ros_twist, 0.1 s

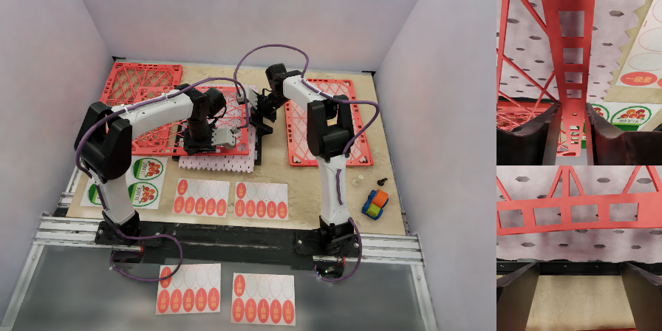R 425 -78 39, -1 56 -83, 100 1 -1, 88. L 275 141 83, -1 1 -100, -100 -6 1, 25. Camera -180 -47 867, 46 0 -89, 5 -100 2

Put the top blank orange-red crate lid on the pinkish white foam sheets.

right_twist: {linear: {x: -0.003, y: -0.044, z: 0.077}, angular: {x: 0.02, y: 0.01, z: 0.00}}
right_gripper: {position: 0.089}
left_twist: {linear: {x: 0.000, y: 0.000, z: 0.000}, angular: {x: 0.00, y: 0.00, z: 0.00}}
left_gripper: {position: 0.008}
